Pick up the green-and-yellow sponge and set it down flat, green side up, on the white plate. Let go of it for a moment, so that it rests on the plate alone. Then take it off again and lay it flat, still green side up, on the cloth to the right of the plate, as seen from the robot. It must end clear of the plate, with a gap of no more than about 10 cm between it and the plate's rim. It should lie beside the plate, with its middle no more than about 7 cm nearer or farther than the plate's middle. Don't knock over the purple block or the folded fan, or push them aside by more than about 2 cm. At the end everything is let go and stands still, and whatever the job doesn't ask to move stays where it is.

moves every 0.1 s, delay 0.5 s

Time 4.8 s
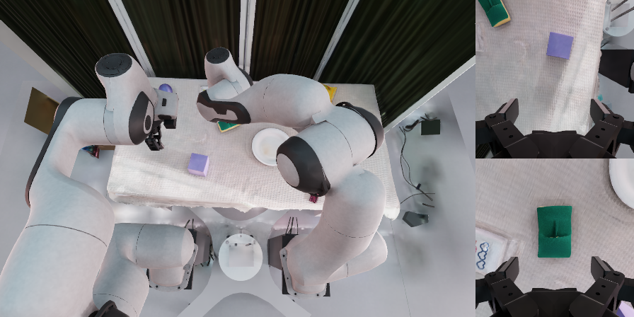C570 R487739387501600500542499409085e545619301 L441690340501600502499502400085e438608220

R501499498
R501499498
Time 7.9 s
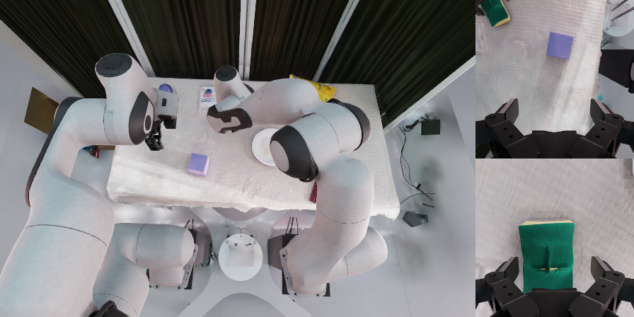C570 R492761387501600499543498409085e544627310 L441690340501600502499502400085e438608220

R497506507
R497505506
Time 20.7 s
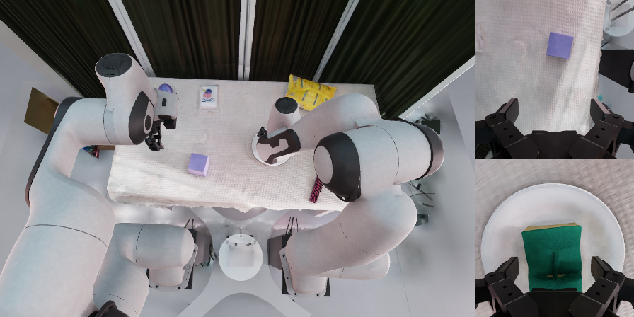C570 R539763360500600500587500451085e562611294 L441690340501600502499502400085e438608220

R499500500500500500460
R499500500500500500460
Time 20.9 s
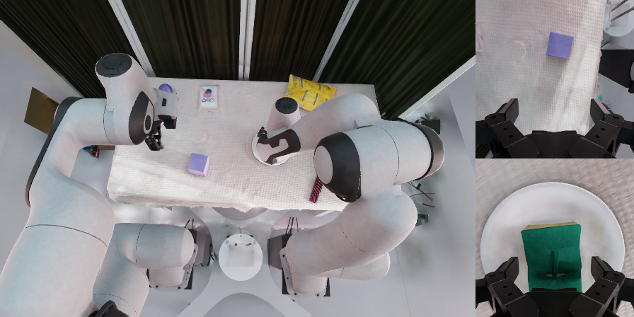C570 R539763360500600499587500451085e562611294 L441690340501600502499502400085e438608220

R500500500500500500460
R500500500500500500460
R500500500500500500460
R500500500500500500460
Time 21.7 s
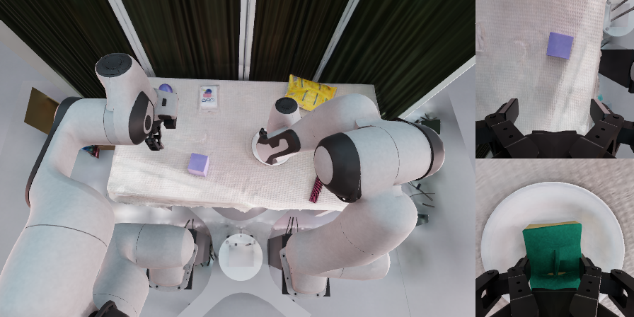C570 R538763360500600499587500451050e562611293 L441690340501600502499502400085e438608220

hold
hold
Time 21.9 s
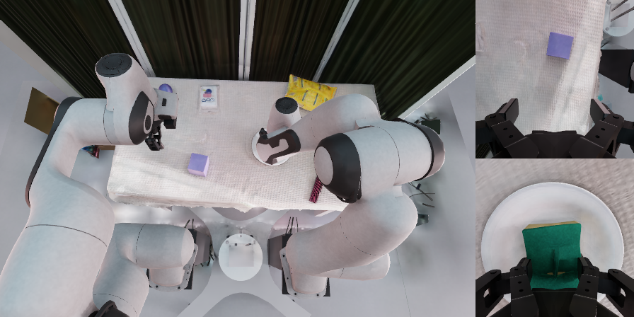C570 R539763360500600500587500451048e562611293 L441690340501600502499502400085e438608220

hold
R500492500
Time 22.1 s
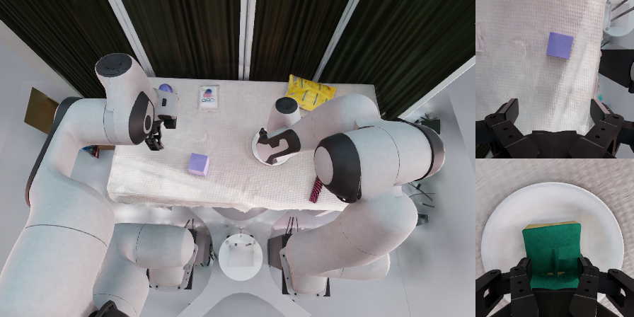C570 R539763360500600499587500451048e562611293 L441690340501600502499502400085e438608220

R501482500
R513470503500498500490
R526459506501496500490
R540463508501494499490
R548472508501494499490
R546483506501494499490
R545492506501494500490
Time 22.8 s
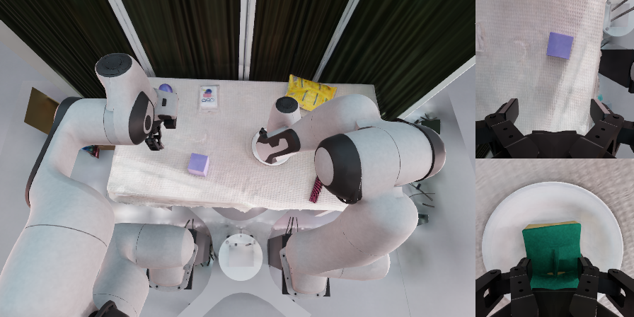C570 R538761360500600499587500451048e563610292 L441690340501600502499502400085e438608220

R545496507500494500490
R543498508500494500490
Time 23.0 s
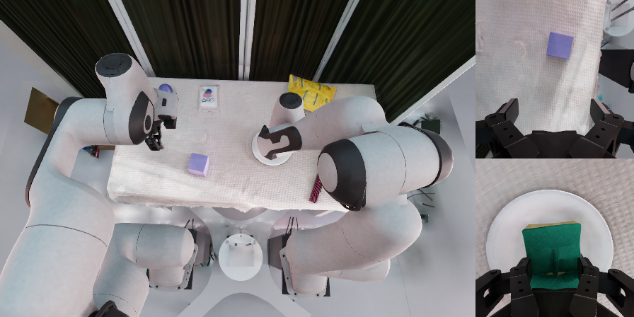C570 R542757361499600499588500453048e563608288 L441690340501600502499502400085e438608220

R544501510500494500490
R544504512500494500490
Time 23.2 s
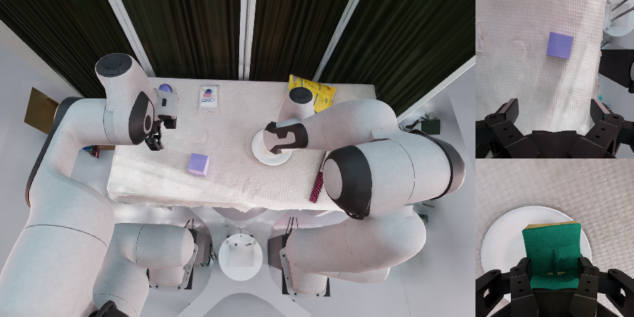C570 R549752363500600500590500456048e565606285 L441690340501600502499502400085e438608220

R540506514500494500490
R532513515500496500490
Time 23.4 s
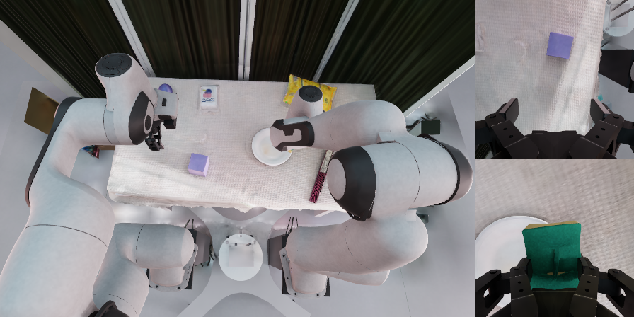C570 R556751363500600500591500459048e566606284 L441690340501600502499502400085e438608220

R524519515500497500490
R517523515
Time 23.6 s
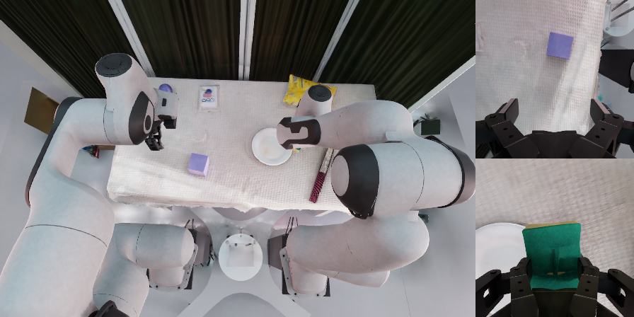C570 R563751364500600500592500461048e568606283 L441690340501600502499502400085e438608220

R513523515
R510519515502498499490
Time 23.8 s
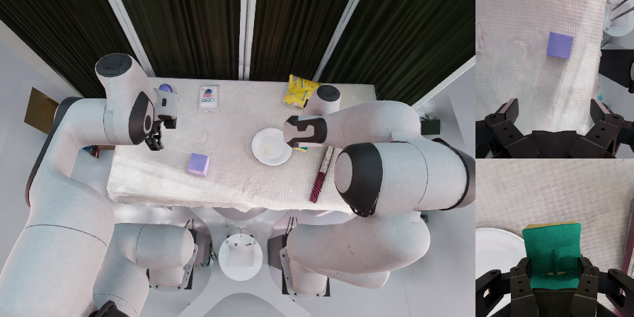C570 R569751364500600500593500464048e570606283 L441690340501600502499502400085e438608220

R508517515502498499490
R506515515503498499490
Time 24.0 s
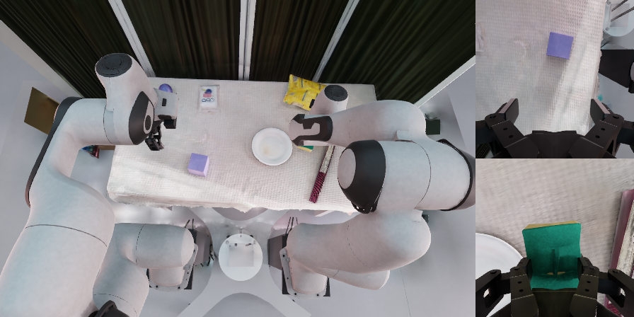C570 R574752364500600500594500465048e571606284 L441690340501600502499502400085e438608220

R505514514503498499490
R505514514503498499490
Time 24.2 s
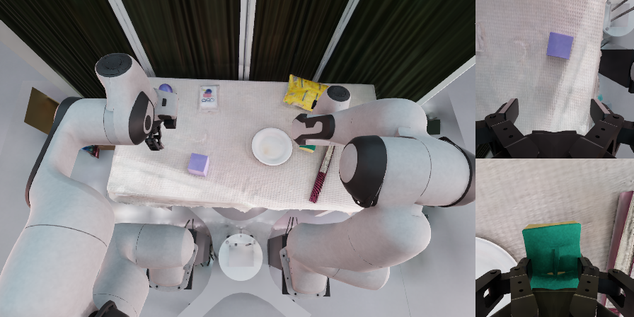C570 R576755364499600498594500466048e573608287 L441690340501600502499502400085e438608220

R505515513
R505514513
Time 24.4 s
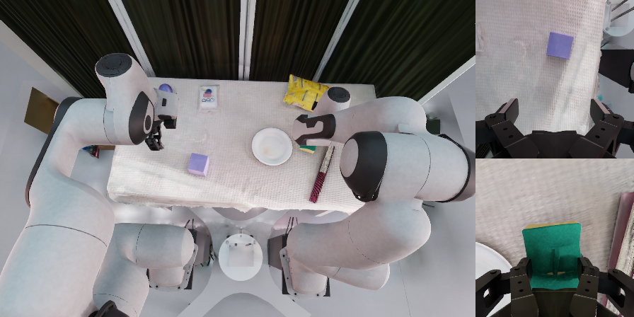C570 R577757364499600498594500466048e573609288 L441690340501600502499502400085e438608220

R504512514
R504509514
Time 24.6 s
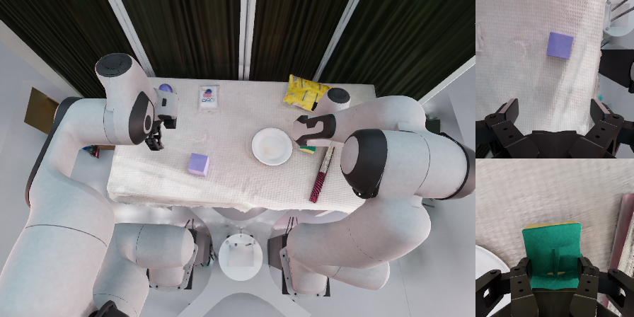C570 R577758365499600498594500466048e574609290 L441690340501600502499502400085e438608220

R503507514
R503505514
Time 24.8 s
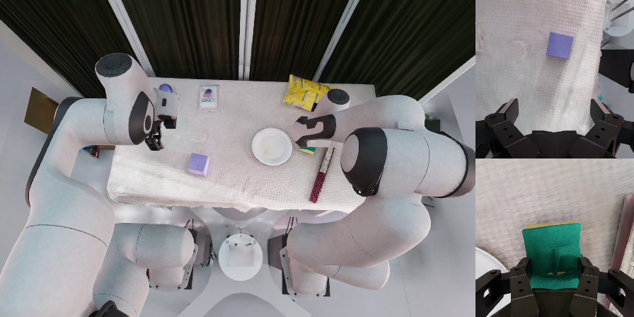C570 R578760365499600498594500466048e575610291 L441690340501600502499502400085e438608220

R503505513
R503505513
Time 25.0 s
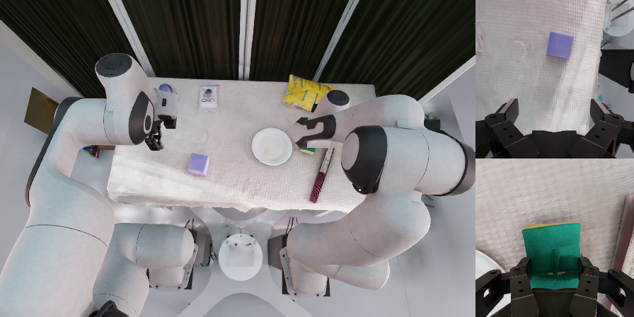C570 R578761365499600498594500467048e575611292 L441690340501600502499502400085e438608220

R502505511
R501504507
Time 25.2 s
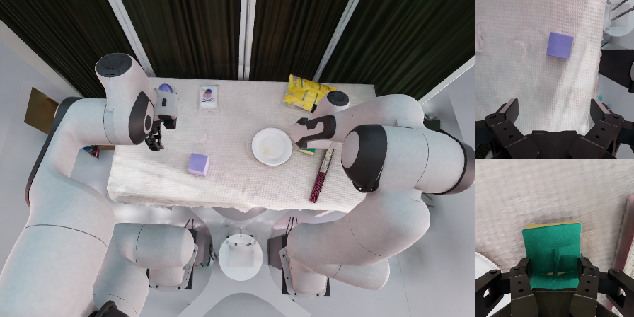C570 R578762365499600498594500467048e575611293 L441690340501600502499502400085e438608220

R499502504
R499500502
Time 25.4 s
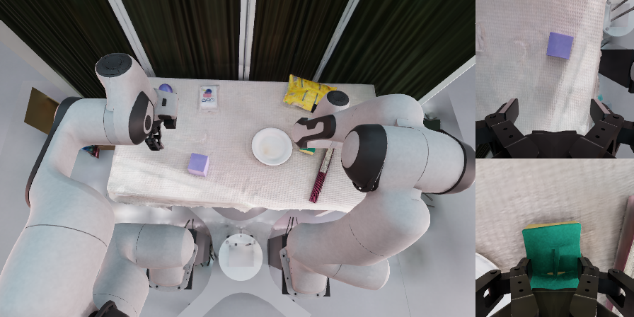C570 R578762365499600498594500467048e576611293 L441690340501600502499502400085e438608220

R499499500
hold
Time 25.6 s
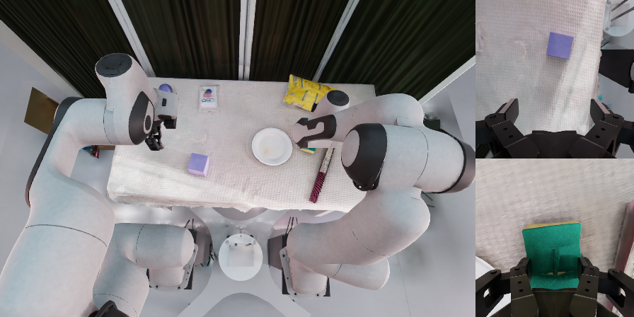C570 R579762367500600500595500468048e576612294 L441690340501600502499502400085e438608220

hold
hold
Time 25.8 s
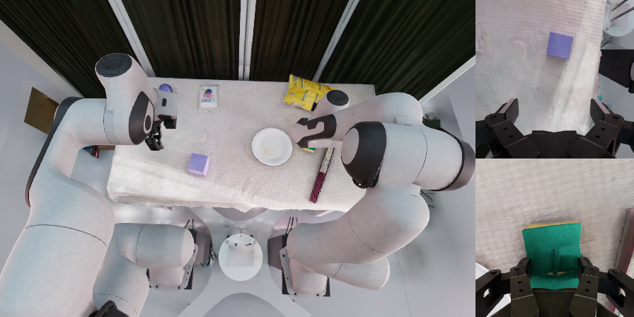C570 R579763368500600500595500468048e576613295 L441690340501600502499502400085e438608220

hold
hold
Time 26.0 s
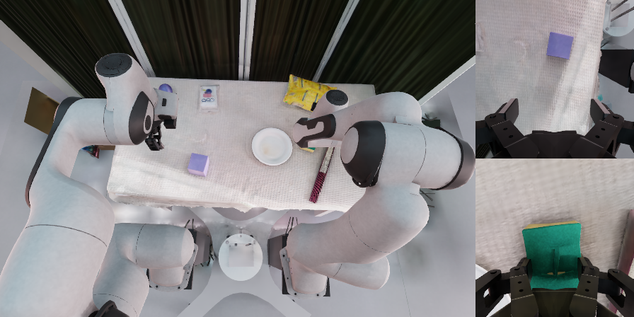C570 R579763368500600500595500468048e576613295 L441690340501600502499502400085e438608220

hold
hold
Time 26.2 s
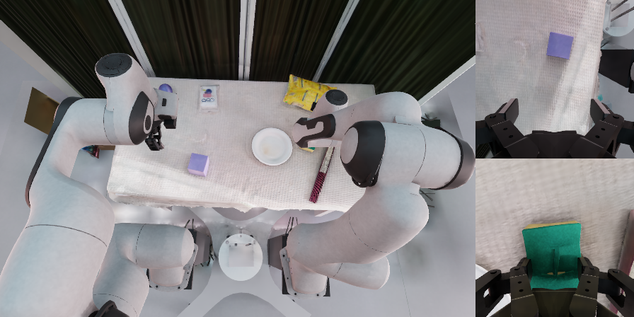C570 R579763368500600500595500468048e576613295 L441690340501600502499502400085e438608220

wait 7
R500499498500500500537
R500499499500500500537
R500499499500500500537
R500498500500500500528
R500488500500500500519
R500478500500500500510
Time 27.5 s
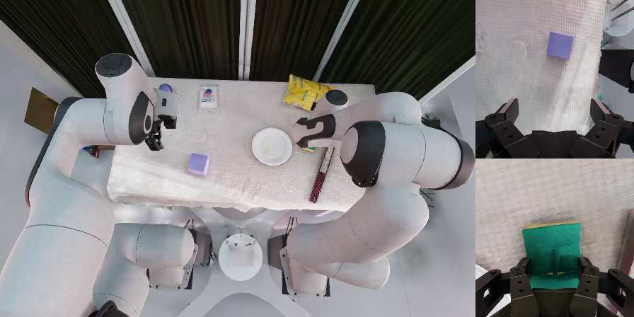C570 R579763368500600500595500468048e576613295 L441690340501600502499502400085e438608220

R500459500
R499443498
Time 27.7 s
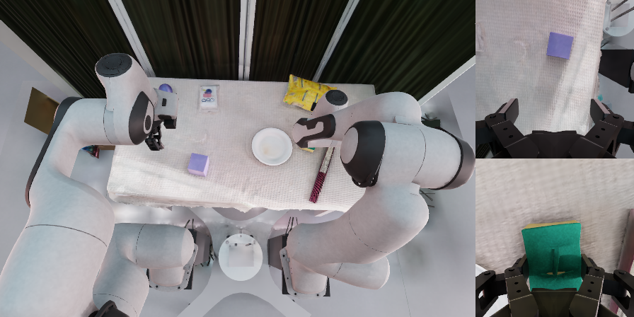C570 R579764368500600500595500468061e576613295 L441690340501600502499502400085e438608220

R499433496
R498429494
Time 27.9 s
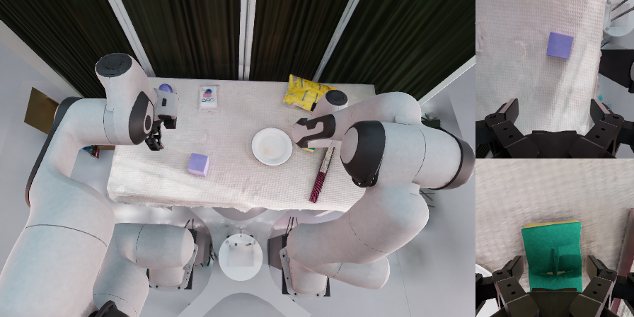C570 R579764368500600500595500468079e576613295 L441690340501600502499502400085e438608220

R498436492
R497445491
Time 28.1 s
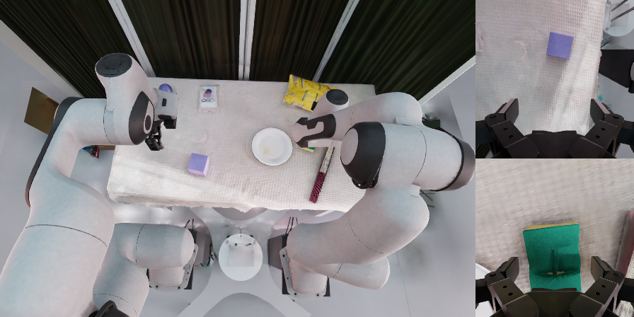C570 R579761369501600501595500468085e576612293 L441690340501600502499502400085e438608220

R496465491498499502500
R496482492498499502500
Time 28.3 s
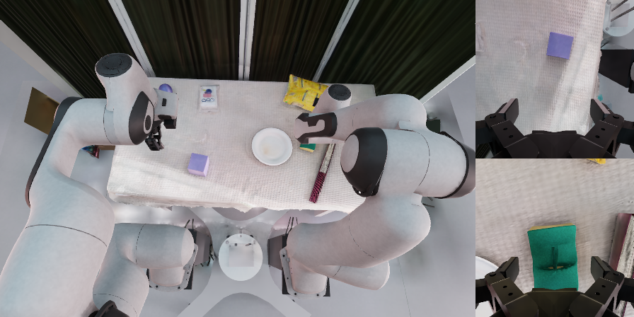C570 R579757370501600501594500467085e575610291 L441690340501600502499502400085e438608220

R495494493497499503500
R495500493497499503500
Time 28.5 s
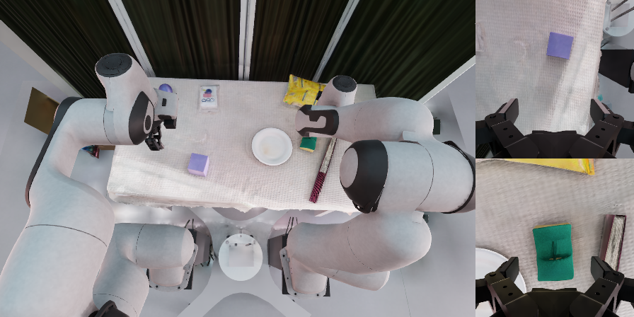C570 R580744370502600502594499467085e571605282 L441690340501600502499502400085e438608220

R495501495497499503500
R495500496497499503500
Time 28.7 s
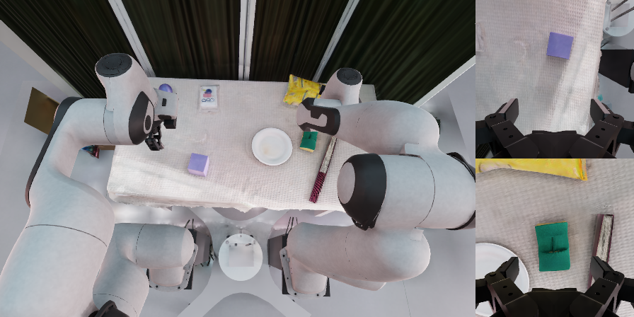C570 R580736370502600502594499466085e568603276 L441690340501600502499502400085e438608220

R496499498498499503500
R498498500
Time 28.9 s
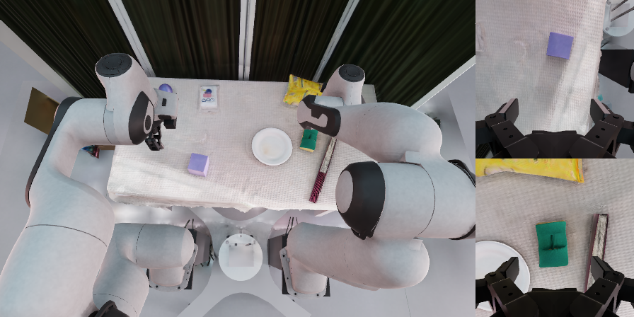C570 R580733370503600503594498466085e567602273 L441690340501600502499502400085e438608220

R499498501
R500498502
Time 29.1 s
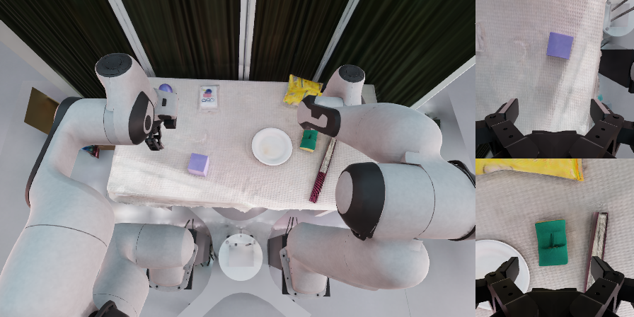C570 R580733369503600502594498466085e567602273 L441690340501600502499502400085e438608220

R500498503
R500498502
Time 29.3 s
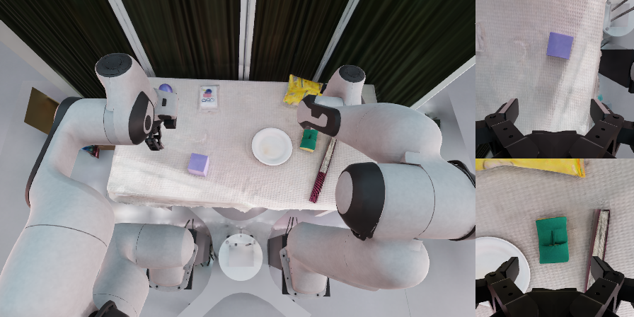C570 R579733368501600501594499467085e567602273 L441690340501600502499502400085e438608220

R500499502
hold
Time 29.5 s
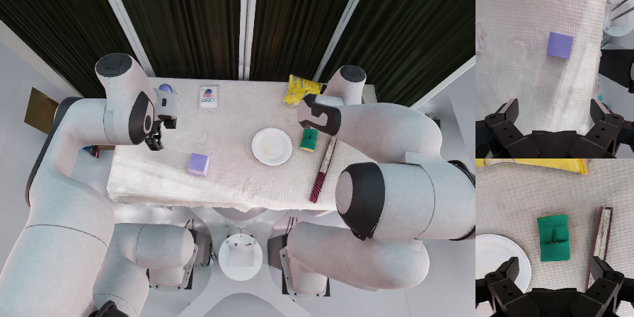C570 R579734368500600500594500467085e567602273 L441690340501600502499502400085e438608220

hold
hold
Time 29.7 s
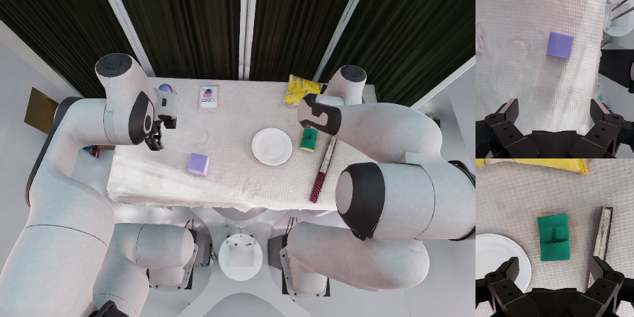C570 R579733368500600500594500467085e567602272 L441690340501600502499502400085e438608220

hold
hold
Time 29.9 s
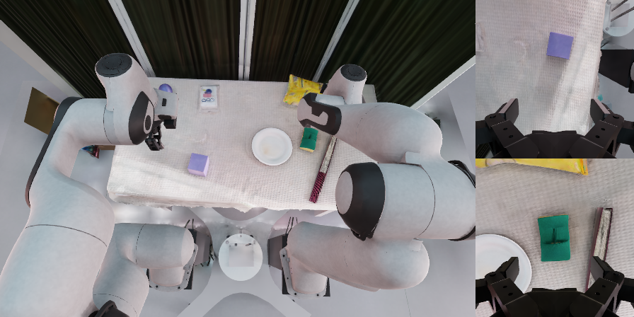C570 R579733368500600500595500467085e567602272 L441690340501600502499502400085e438608220

hold
hold
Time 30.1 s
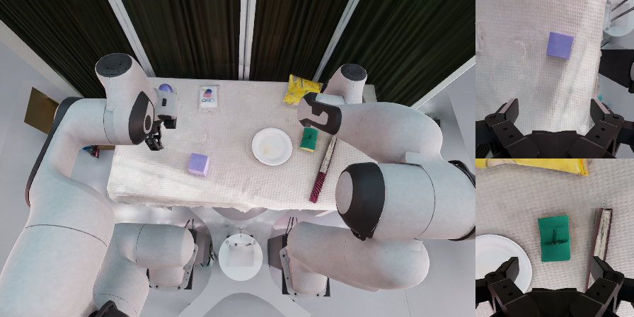C570 R579733368500600500595500467085e567602272 L441690340501600502499502400085e438608220

hold
hold
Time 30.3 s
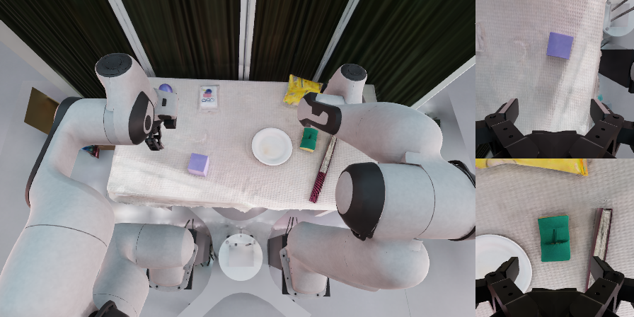C570 R579733368500600500595500467085e567602272 L441690340501600502499502400085e438608220

hold
hold
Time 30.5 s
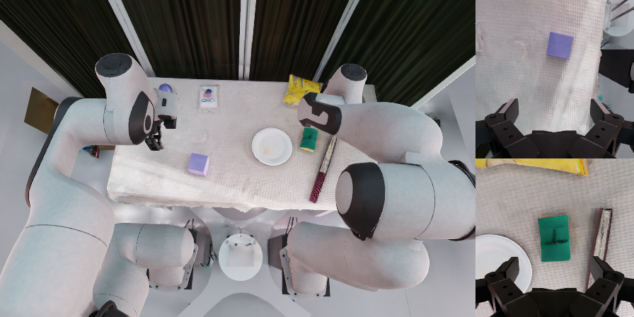C570 R579733368500600500595500467085e567602272 L441690340501600502499502400085e438608220

hold
hold
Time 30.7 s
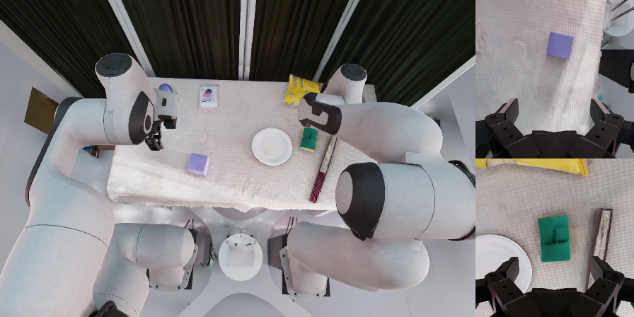C570 R579733368500600500595500467085e567602272 L441690340501600502499502400085e438608220

hold
hold
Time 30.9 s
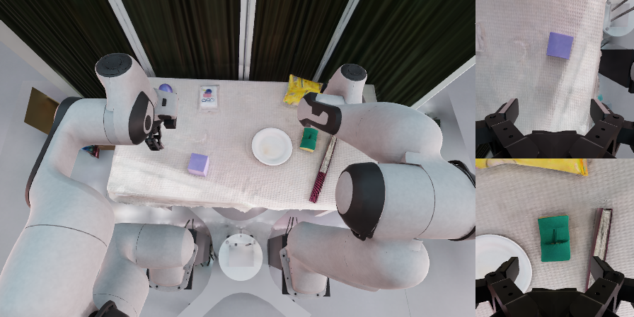C570 R579733368500600500595500467085e567602272 L441690340501600502499502400085e438608220

done
